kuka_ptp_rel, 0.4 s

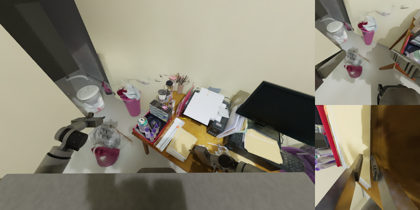R joints 101 -75 36 54 79 -11 -153, 343 -277 20, 46 55 -70, -46 -53 -71, 14. L joints -82 -90 111 -115 20 63 -22, 507 421 266, 74 0 -67, 0 -100 0, 78. Torso joints 110. Base. Camera 83 1 916, 64 -1 -77, -1 -100 1

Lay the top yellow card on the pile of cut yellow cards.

R: PTP_REL {A1 -0.95, A2 0.94, A3 -0.55, A4 1.35, A5 -2.14, A6 0.51, A7 2.20}
R: GRIP(16.0)
SET_base({forward 0.0, left 0.0, turn_left 0.07})
